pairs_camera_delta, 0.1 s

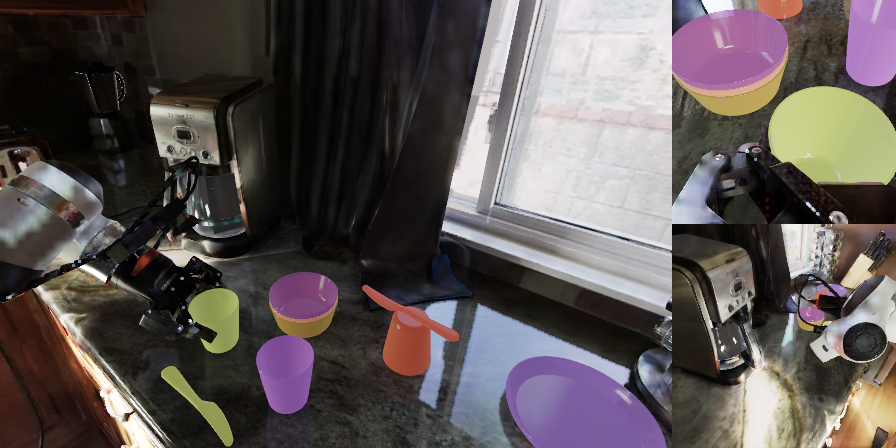R -179 151 601, 83 54 14, -19 51 -84, 75. Camera 479, 1 -88 -47

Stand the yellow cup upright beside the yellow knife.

position x=+2 y=-1 z=+4 rotation rx=+0.2 ry=+0.2 rz=-0.5 grip=-40
